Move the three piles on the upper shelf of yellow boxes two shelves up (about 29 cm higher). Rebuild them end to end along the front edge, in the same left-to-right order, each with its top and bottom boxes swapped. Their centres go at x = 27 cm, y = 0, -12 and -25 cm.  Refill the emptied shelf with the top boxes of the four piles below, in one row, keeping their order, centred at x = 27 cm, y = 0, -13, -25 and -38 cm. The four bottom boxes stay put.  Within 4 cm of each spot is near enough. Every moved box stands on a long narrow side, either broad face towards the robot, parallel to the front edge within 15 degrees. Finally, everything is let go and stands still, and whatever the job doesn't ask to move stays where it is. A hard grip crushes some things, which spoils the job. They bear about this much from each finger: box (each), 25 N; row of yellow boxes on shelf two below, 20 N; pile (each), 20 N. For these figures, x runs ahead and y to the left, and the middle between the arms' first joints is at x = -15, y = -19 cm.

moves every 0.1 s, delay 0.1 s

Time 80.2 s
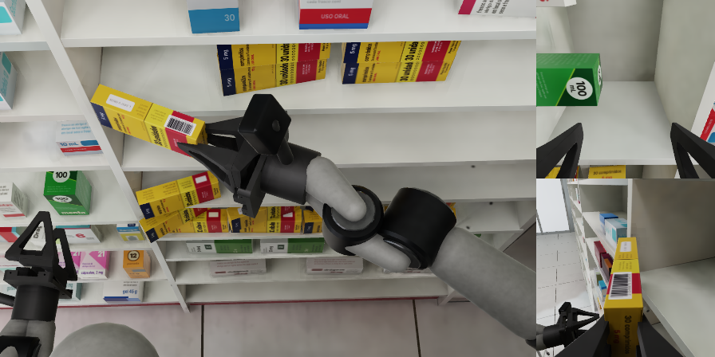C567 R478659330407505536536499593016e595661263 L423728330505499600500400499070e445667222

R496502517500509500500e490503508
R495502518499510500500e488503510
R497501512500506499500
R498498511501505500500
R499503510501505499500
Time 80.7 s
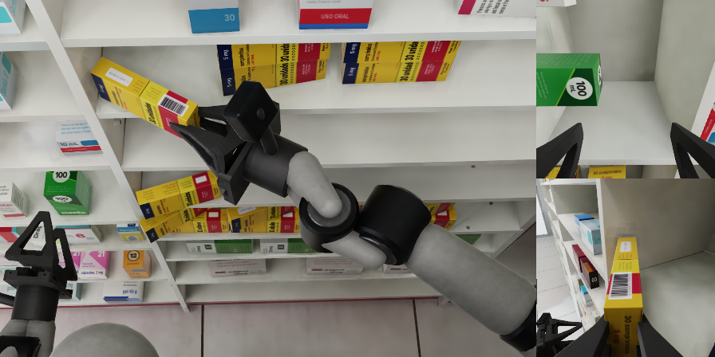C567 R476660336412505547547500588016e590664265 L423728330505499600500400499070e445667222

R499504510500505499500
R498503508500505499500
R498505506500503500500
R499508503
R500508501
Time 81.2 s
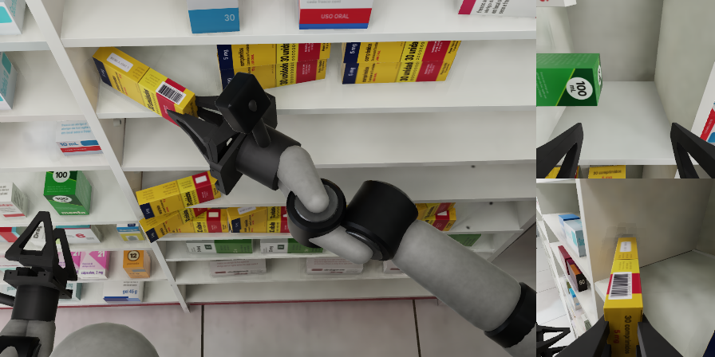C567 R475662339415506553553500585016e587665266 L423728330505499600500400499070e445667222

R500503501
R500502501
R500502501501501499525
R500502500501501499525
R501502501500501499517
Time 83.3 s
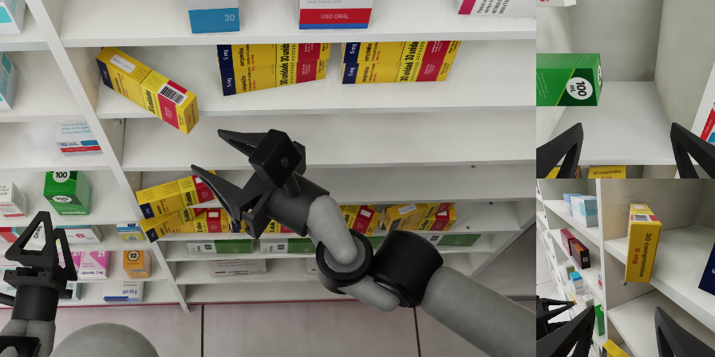C567 R483674330416506554554497584049e595663257 L423728330505499600500400499070e445667222

R502537495501500498509e489511483
R502537496501500499506
R501524497
R501523498501500499509
R501528498502500499509
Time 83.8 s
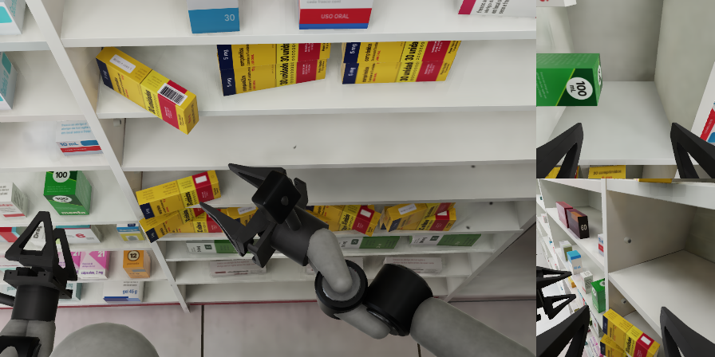C567 R484691328417508555555495584059e591667251 L423728330505499600500400499070e445667222

R502539498501501498505
R501526496
R501523497500500499509
R501526499502500499509
R503539499501500498506
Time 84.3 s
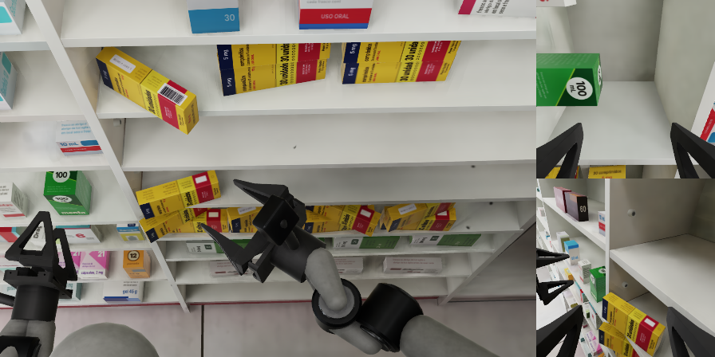C567 R485704327418508556556493583070e586670249 L423728330505499600500400499070e445667222

R501525498e488507493
R500523496500500499509e486507492
R499523497502500499509
R501529497501500499505
R502526497
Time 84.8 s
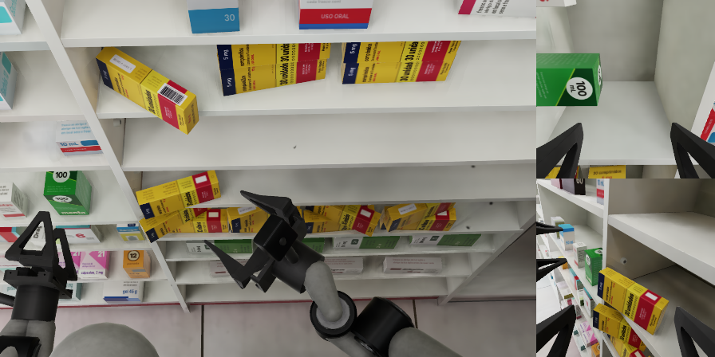C567 R486717327418509557556489582080e579673248 L423728330505499600500400499070e445667222

R500514498
R497508502501500499506
R498509505501500499506
R499512505
R499509504
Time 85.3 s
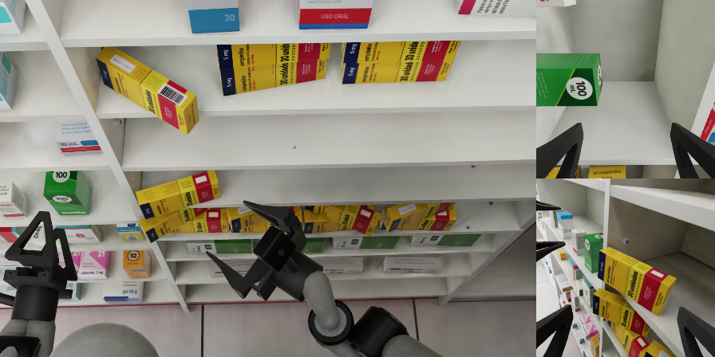C567 R486726326419510558557489582085e575674248 L423728330505499600500400499070e445667222

R498506503
R499506503
R500507504
R500507504501499499500
R499504503
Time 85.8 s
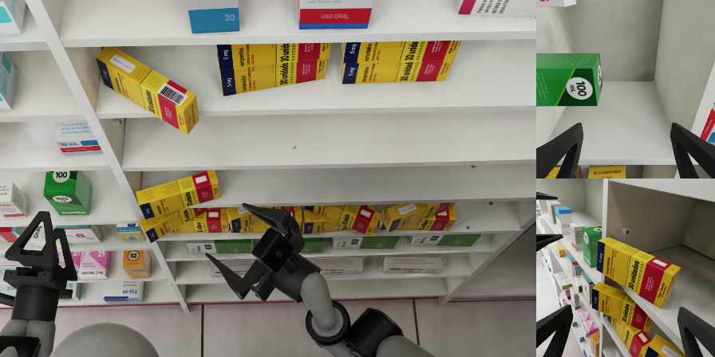C567 R485730327419511558557489582085e571675250 L423728330505499600500400499070e445667222

R500501502
hold
hold
hold
R496500515501498500500
R491499529501496500500
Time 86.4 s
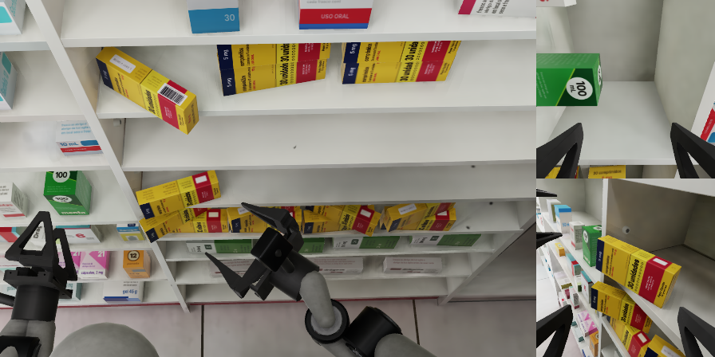C567 R485731328418511557556489582085e570675252 L423728330505499600500400499070e445667222

R492495529501497500500
R489490529501497501495
R487497529500496500495
R484499524500497500495
R479495518
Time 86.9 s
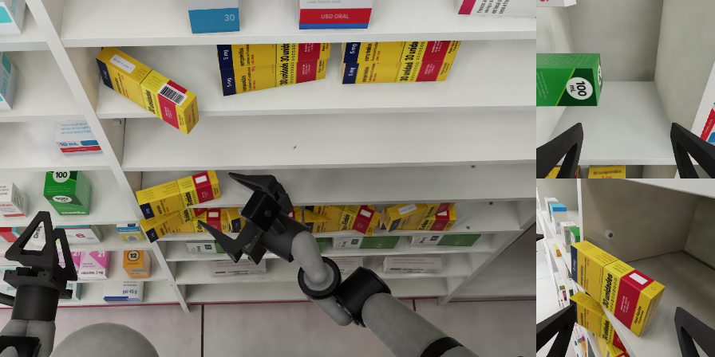C567 R480731341415512552551488585081e562674263 L423728330505499600500400499070e445667222

R477494515
R478498512
R486498507500500501495e484497507
R493495504500500501495
R499498501500500501491
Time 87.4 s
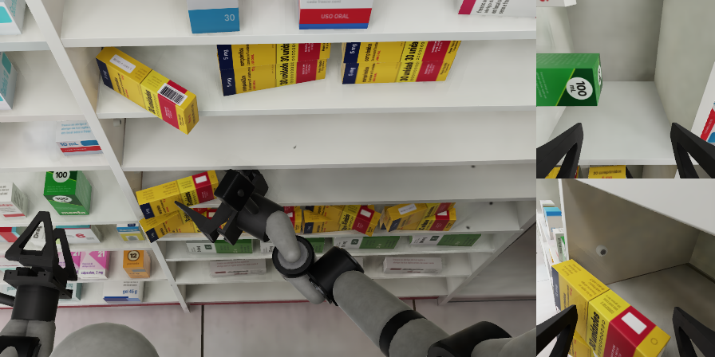C567 R471729347415510551550487586076e552672270 L423728330505499600500400499070e445667222

R501501498500500500491
R501501499499500500491
R501501499499500500492
R503500499500500500491
R504500499500500500491
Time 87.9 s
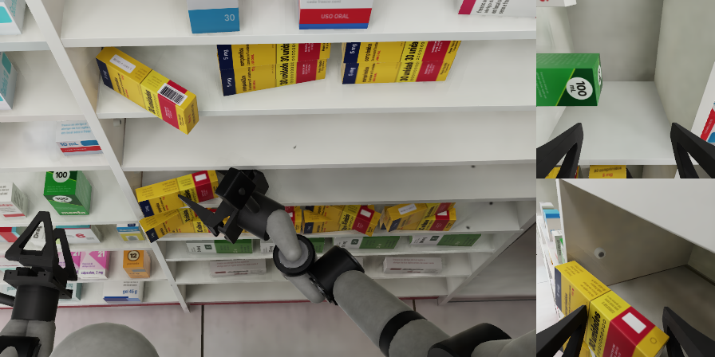C567 R472729347415510551550487586059e553672270 L423728330505499600500400499070e445667222

R505500498500500500491
R506501496500500500491
R506501495499500500491
R507501495499500500492
R506501494497500501491
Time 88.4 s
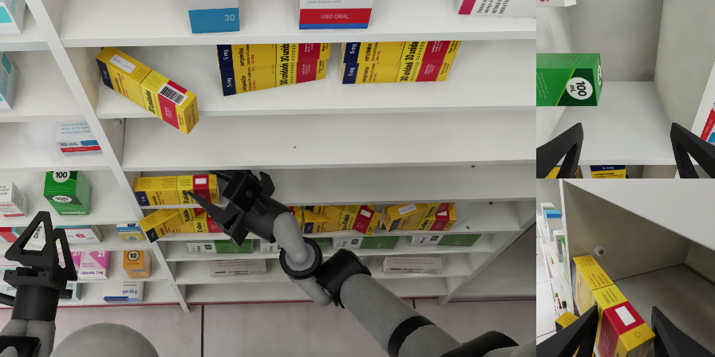C567 R474729346415509551550487586042e555673267 L423728330505499600500400499070e445667222

R505501492496501502492
R503501490495501503491
R502503490494500503492
R501502493496500502495
R500501494497500501494
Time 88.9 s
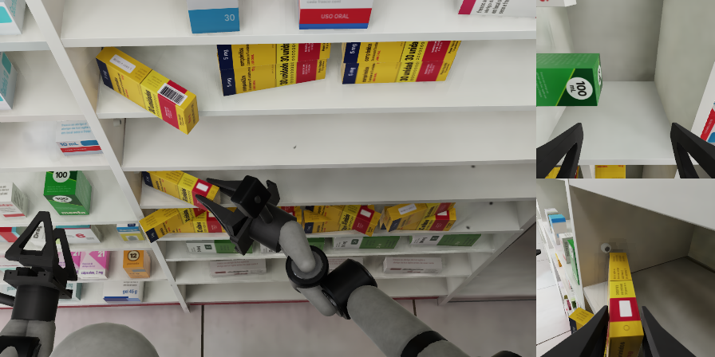C567 R476729343415510551551495586026e559674263 L423728330505499600500400499070e445667222

R498500493498500501495
R498500492498500502500
R499501492
R499500495498500501495
R500500498499500500495
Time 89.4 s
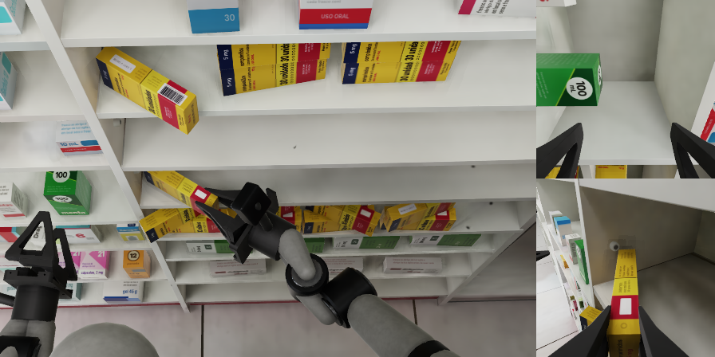C567 R476729340415510551551499586020e560675261 L423728330505499600500400499070e445667222

R500499500499501500491
R500499500500501500492
R499499500500500500493
R500500501500500500495
R500500501500500500495
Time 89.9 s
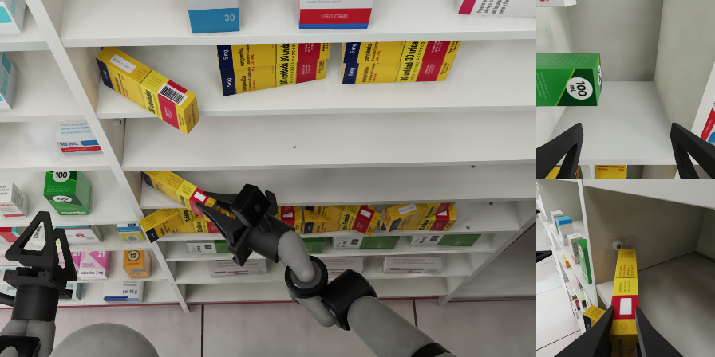C567 R475729339415510551551499586016e560675260 L423728330505499600500400499070e445667222

R500500500500500500505
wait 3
R502496496
R504492492
R509493483
R514500474
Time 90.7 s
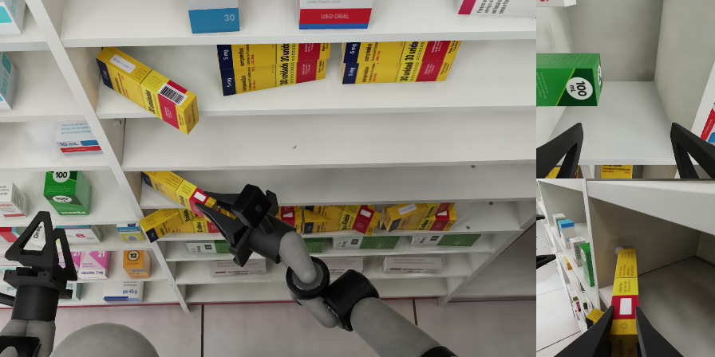C567 R476726337414509551551499586016e563675257 L423728330505499600500400499070e445667222

R516503466
R517503463
R513500471
R509487479499499500500
R507471484499498500500
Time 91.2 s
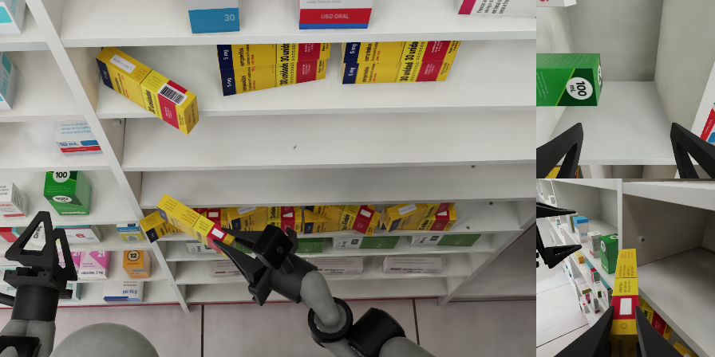C567 R483726323414510551551500586016e575675247 L423728330505499600500400499070e445667222

R502453492500496500500e529490486
R502449501500496499500e526490492
R500446502500495500500
R498446501500494500500
R498447501500494499500
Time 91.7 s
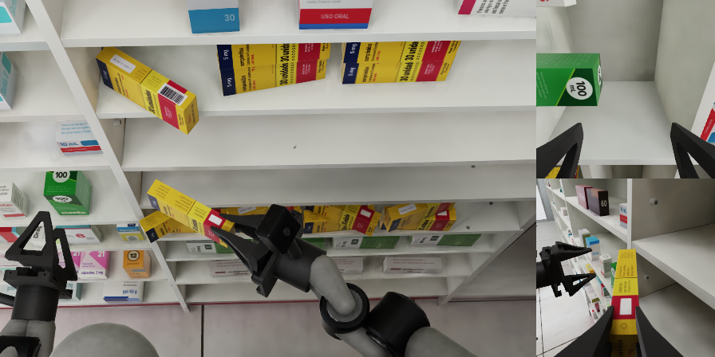C567 R483703321412511546546501589016e587670244 L423728330505499600500400499070e445667222

R499443504501495499500
R498444502501495499500
R498445503501495499500e513490514
R498445503501495499500
R498442503501494500500
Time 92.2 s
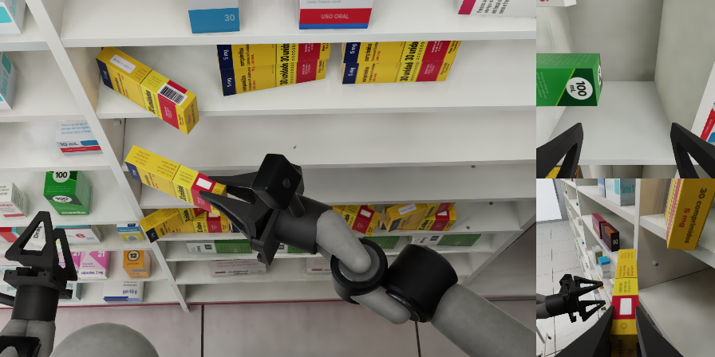C567 R482675323409512539539500592016e596664251 L423728330505499600500400499070e445667222

R497442502500494500500
R497443502500495499500
R497444505501495500500e518466551
R497445508503495500500
R500469508503498498500
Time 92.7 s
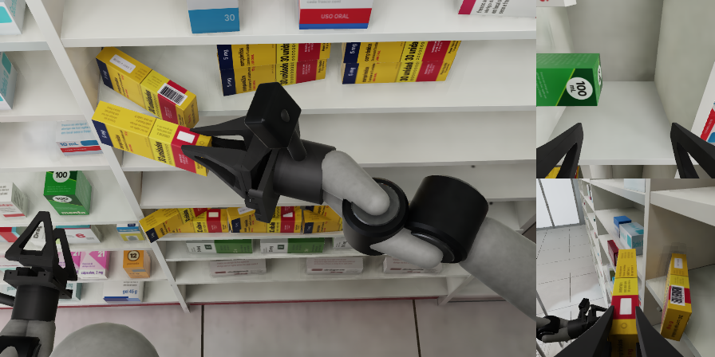C567 R480648324405512529530502595016e600657265 L423728330505499600500400499070e445667222

R500488503e505486514
Re503494504
hold
hold
hold
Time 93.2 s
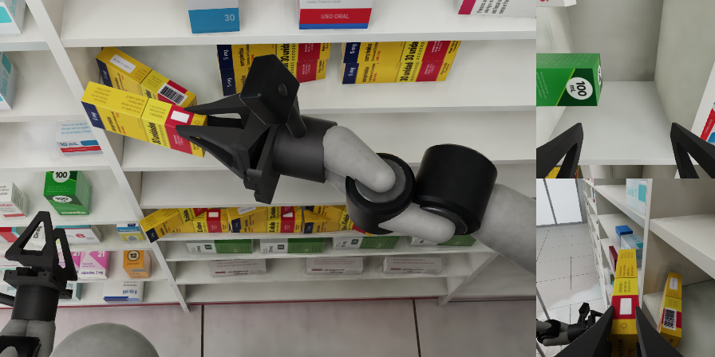C567 R480642324405513528528500596016e601651273 L423728330505499600500400499070e445667222

hold
R498500514500508500500
R494500528499516500500
R490501533499519501500
R490501532499518501500e467519510
R492503523500513501500e474515505
R494506514500508500500
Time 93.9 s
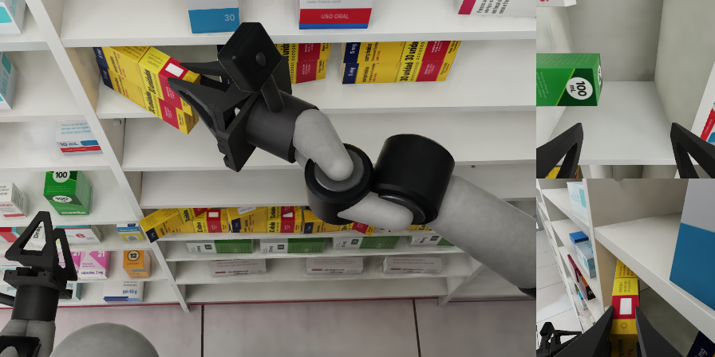C567 R477642338415512552553501585016e592656276 L423728330505499600500400499070e445667222

R497506505499503500500
R499504501
R499502500500500500525
R499502500500500500525
R499502500500500500517
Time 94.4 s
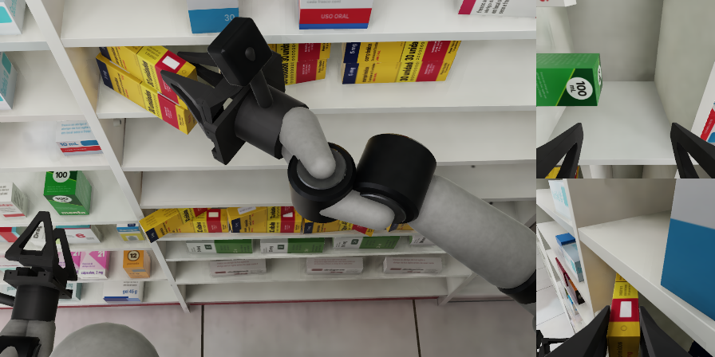C567 R476643340418512556557501582030e588658276 L423728330505499600500400499070e445667222

R499502500
hold
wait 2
R510501492
R521501484
R516508479501502496509e513504477
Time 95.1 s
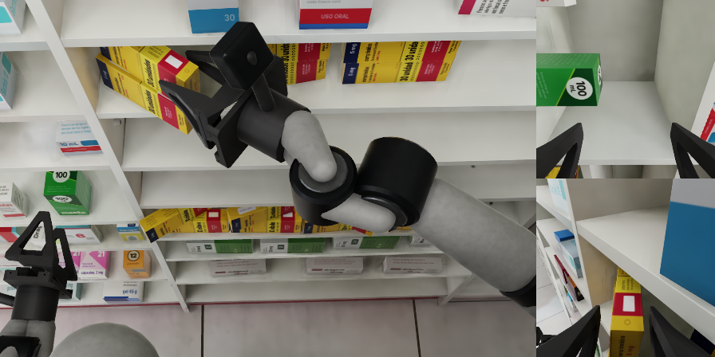C567 R478645339418513556557501582039e589659275 L423728330505499600500400499070e445667222

R505512479502505493509e499510481
R493520477502507491517
R489519478503508490513
R485520482503507490517e468524478
R482525484502507490511
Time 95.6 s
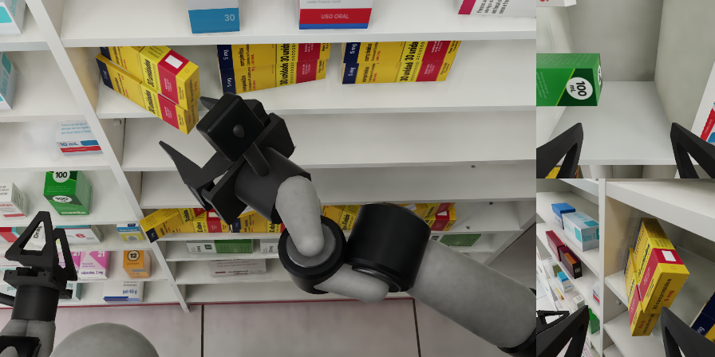C567 R478652328427520565564488576060e587663267 L423728330505499600500400499070e445667222

R479522487501506492514
R480517494501506493509e463516483
R482510505502506494511
R480509507501504495507
R479507510501504495510e465506497
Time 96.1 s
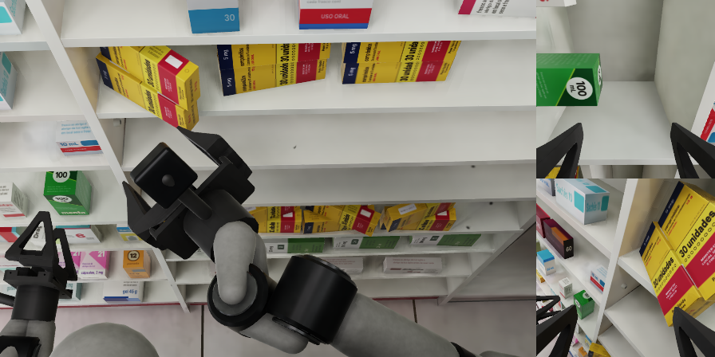C567 R469663324437528572569476569079e571672258 L423728330505499600500400499070e445667222

R489501509501503497508e478504499 Le499500500
R486503505500502497505
R495504507500502497500
R502501510
R509498512
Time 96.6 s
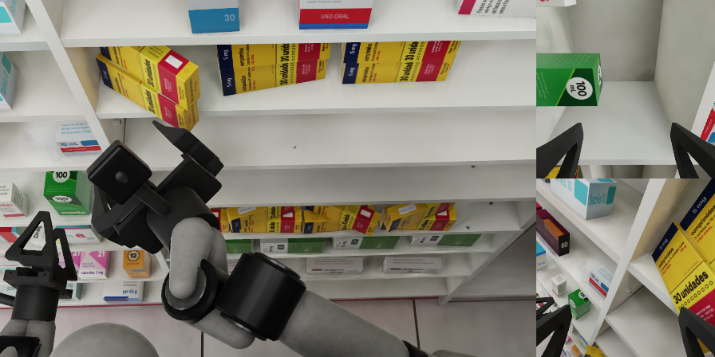C567 R462666327442531575570471566087e561673258 L423728330505499600500400499070e445667222

R510498513e501502493
R508498511e499503489
R509499510
R508499510
R508498511
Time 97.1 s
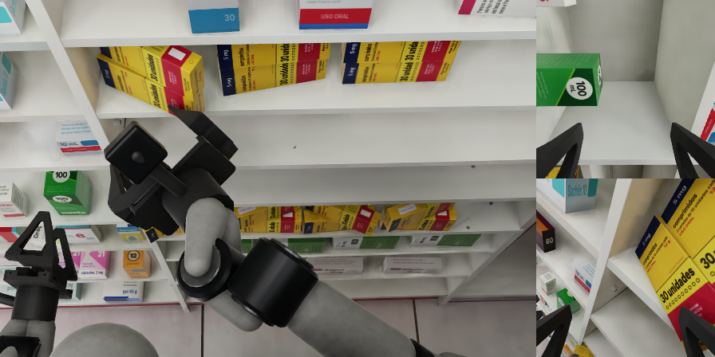C567 R466667333443532576570470565087e561673257 L423728330505499600500400499070e445667222

R507498511
R506498511e497502493
R506497513e495503491
R506498512
R504497511
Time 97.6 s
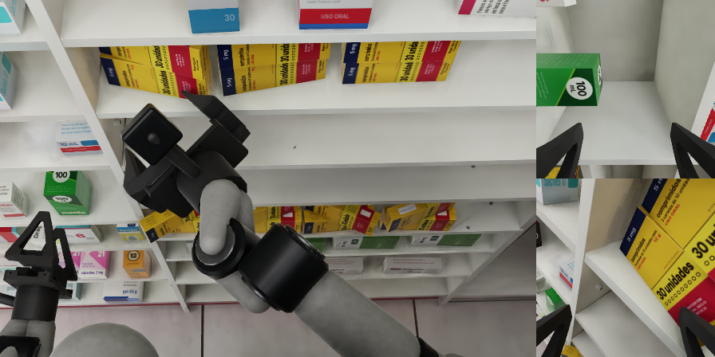C567 R469668338443533576569469565087e561674255 L423728330505499600500400499070e445667222

R503497511
R501497509e495501497
R501497508e494502496
R503498509
R502499508
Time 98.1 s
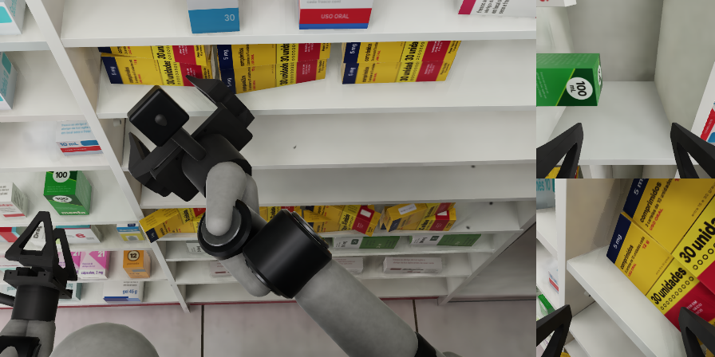C567 R470667342443531576570470565087e559674255 L423728330505499600500400499070e445667222

R501499506
R500499503
R500499502
R501499502
hold
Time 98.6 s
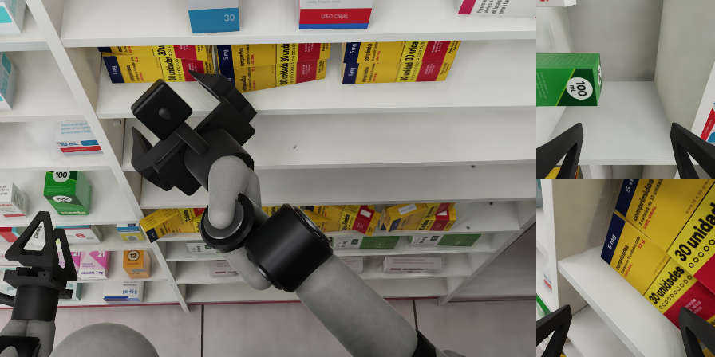C567 R471667344443531576570470565087e560674255 L423728330505499600500400499070e445667222

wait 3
R503500485500495500500
R506500470500491500500
R508500465500490500500
R509504466501491503500
R514507467501493505500
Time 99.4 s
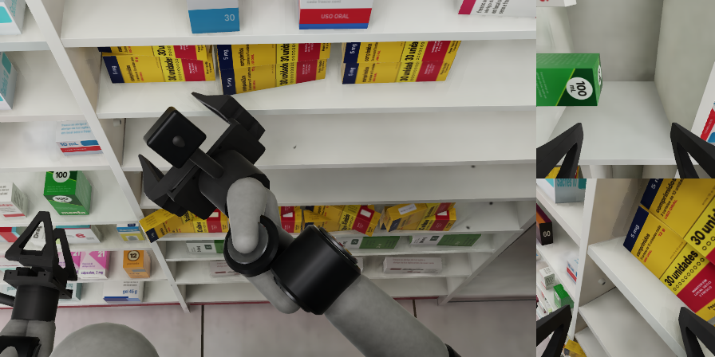C567 R473667335435530570563470572087e568674251 L423728330505499600500400499070e445667222

R511510475499496503500
R516516486499500507500
R523517493501503515500
R519517493500503509500
R516521490499503509500
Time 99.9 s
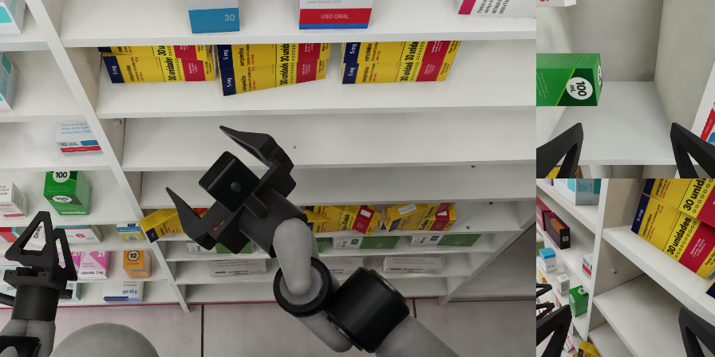C567 R481673327429519568564479574087e579672239 L423728330505499600500400499070e445667222

R520519494500505515500
R520521497499505510500
R515527490498503510500e505496484
R521520494501505515500
R520521498500505509500
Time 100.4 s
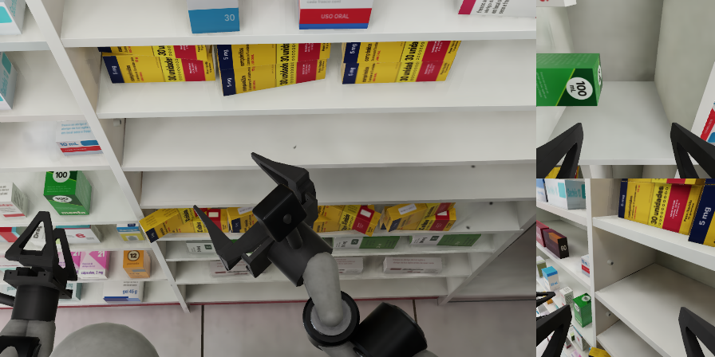C567 R490680325431502572572494569087e582671229 L423728330505499600500400499070e445667222

R516522492498503510496
R521520494500504516500
R518521497500504510500
R515521494499503511500
R520518495500504516500
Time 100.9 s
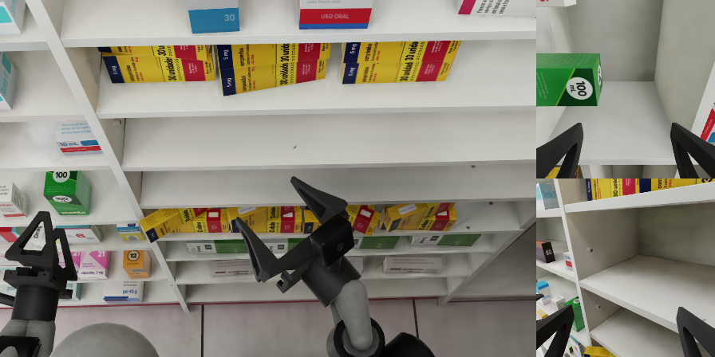C567 R500691324436489576576509564084e582671225 L423728330505499600500400499070e445667222

R517518498499504510500
R513520497495503509500
R517517498494503514500
R521522499491504517500
R522524499490504516500
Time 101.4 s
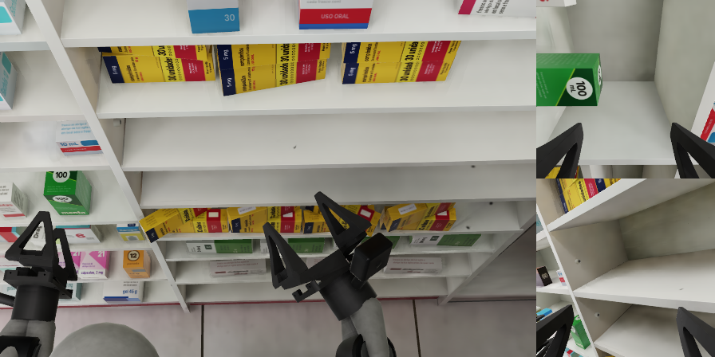C567 R509699323446480581575532558084e580671224 L423728330505499600500400499070e445667222

R521521499490504516495e506499505
R521522499490504515495e507499505
R518522498490502515500
R520520500490503516500
R520521499490503515500
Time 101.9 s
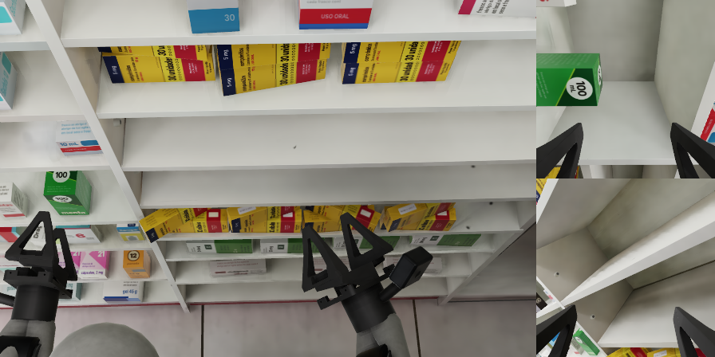C567 R521709324458482589565562544079e581671224 L423728330505499600500400499070e445667222

R519522498490503515500
R521524498489503515500
R520526497489503516500
R519529498491504515495
R517533499492505515495e495503504
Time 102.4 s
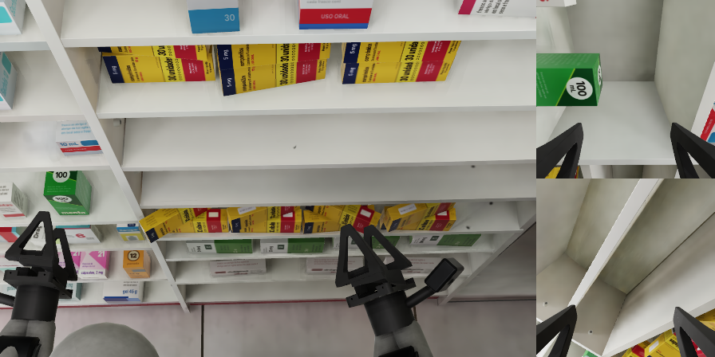C567 R533719325469487594547584527078e582671224 L423728330505499600500400499070e445667222

R510524500494503510500e496503505
R508523502495503509500
R512526505496505511500
R514528504495505511500
R512528503495505511500
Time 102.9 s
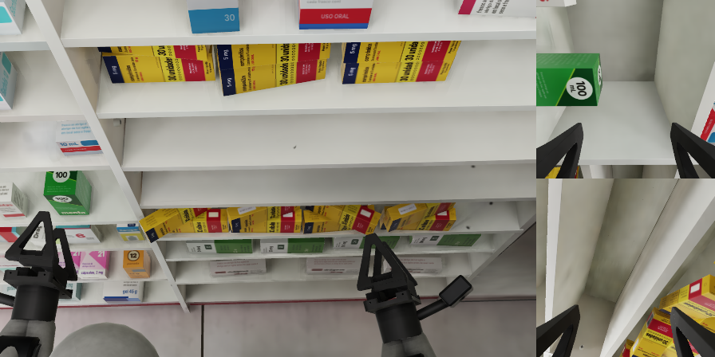C567 R541734325479492598532594514074e578673225 L423728330505499600500400499070e445667222

R513529505495506512500
R513526506496505511500
R511524505496505511500
R510524505496505510500
R510522504496504509500
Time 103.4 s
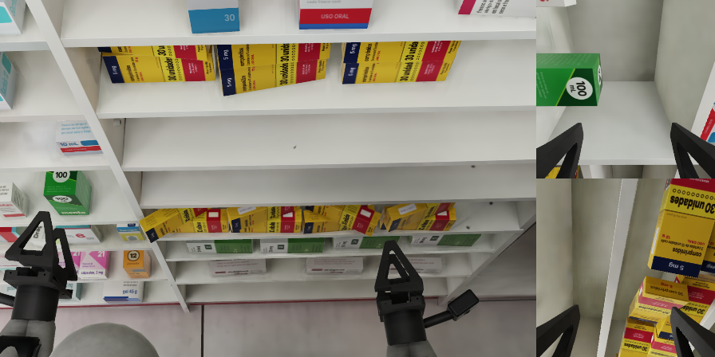C567 R548748326490498599515599503074e572675230 L423728330505499600500400499070e445667222

R506515504498503507500
R505511507499502506495
R502509509498501505495
R503507509499501504500
R502506508499501503500
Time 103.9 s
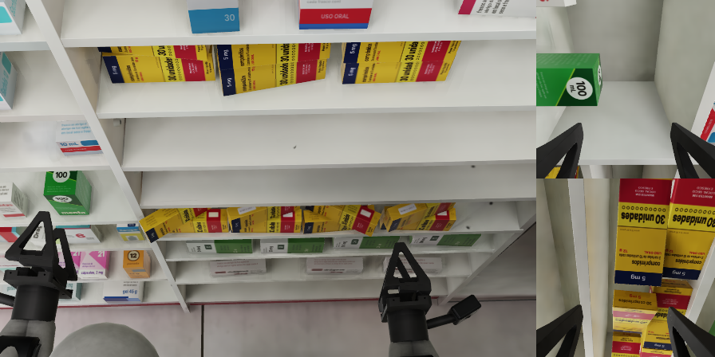C567 R552756329495502600506600498069e569677236 L423728330505499600500400499070e445667222

R501506506499501503500
R500505506499501503500
R501505506499501503500
R501505506499500503500
R500503504
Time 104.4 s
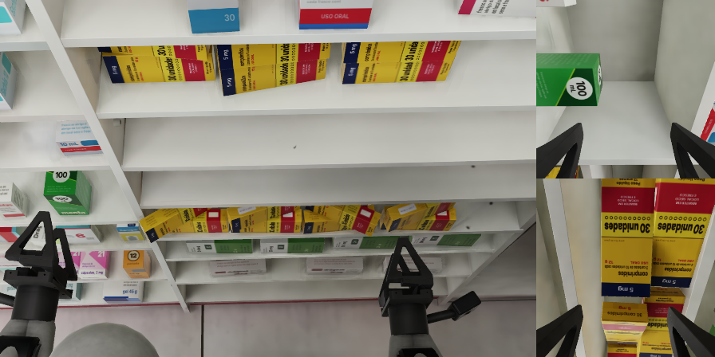C567 R554759331497504600502600496069e568677240 L423728330505499600500400499070e445667222

R499500502
R498500501
R498500501
R497500500
R498500501
hold
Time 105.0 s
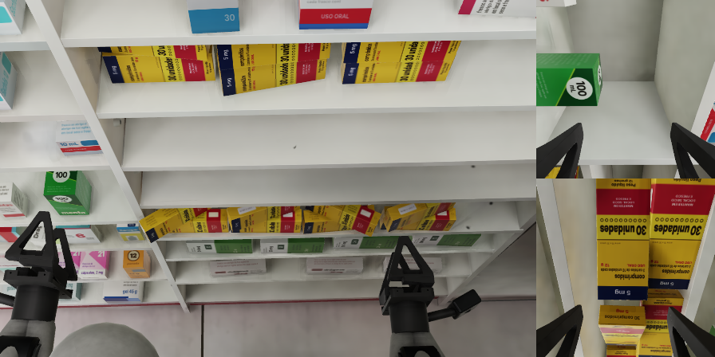C567 R554759332497505600501600495069e568677241 L423728330505499600500400499070e445667222

hold
hold
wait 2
R498500511
R497500523
R498497529
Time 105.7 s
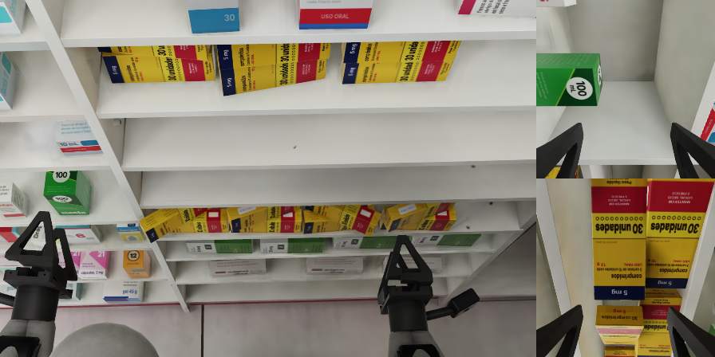C567 R553760333497506600500600494069e567677244 L423728330505499600500400499070e445667222

R498495528
R499498521
R499499519
R499499512501500500495
R499498505501500500495
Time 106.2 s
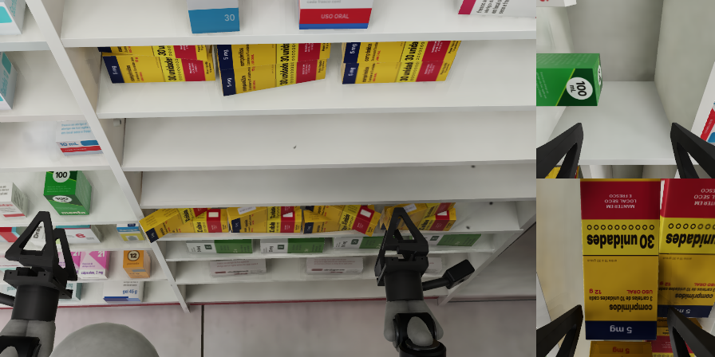C567 R553760344497505600500600495068e565677254 L423728330505499600500400499070e445667222

R498498502501500500492
R499500500500500500492
R499499500500499500492
R499500499500499499493
hold
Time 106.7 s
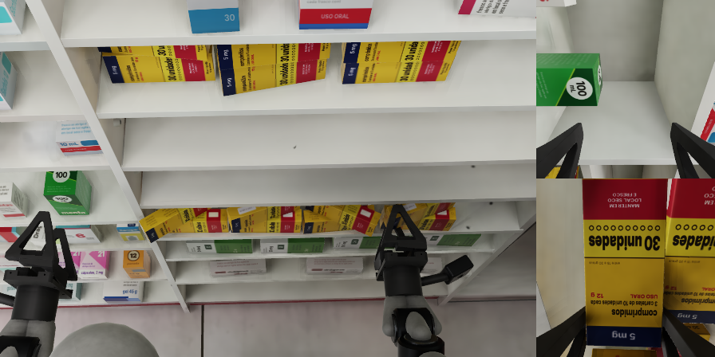C567 R553759346497504600500600496053e564676256 L423728330505499600500400499070e445667222

hold
hold
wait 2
R500500500500500500495
R500500500500500500495
R500500500500500500492
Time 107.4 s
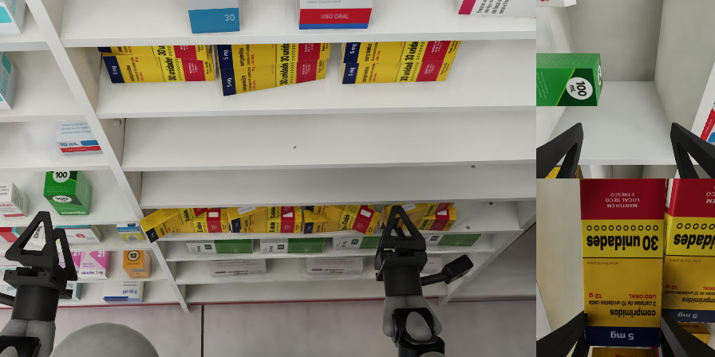C567 R552759346497504600500600496049e564676256 L423728330505499600500400499070e445667222

R500500500500500500495
R500500500500500500492
R500500500500500500495
R500500500500500500495
R501496497500500500506
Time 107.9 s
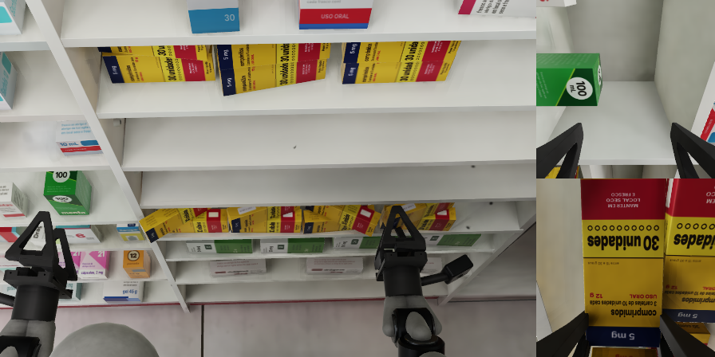C567 R552759346497504600500600496047e564677255 L423728330505499600500400499070e445667222

R501492494
R503492484
R506496475
R508498465
R507498461
